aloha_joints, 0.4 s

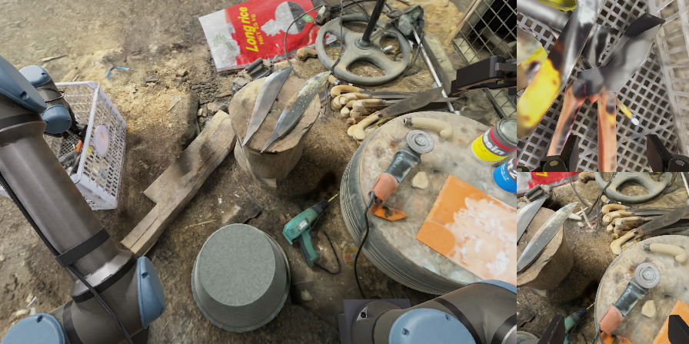R joints -73 -54 -111 -78 83 16, 370 -391 643, 48 0 -88, -2 -100 0, 87. L joints -57 -145 -85 -35 99 -137, 651 642 71, -4 18 -98, 18 97 17, 61. Camera 62 -33 982, 44 -1 -90, -1 -100 1
[-0.994, -2.539, -1.488, -0.613, 1.720, -2.386, 0.69, -1.271, -0.936, -1.944, -1.369, 1.448, 0.281, 0.99]

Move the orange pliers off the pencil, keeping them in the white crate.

[-0.993, -2.551, -1.489, -0.598, 1.719, -2.385, 0.39, -1.271, -0.936, -1.944, -1.369, 1.448, 0.281, 1.00]
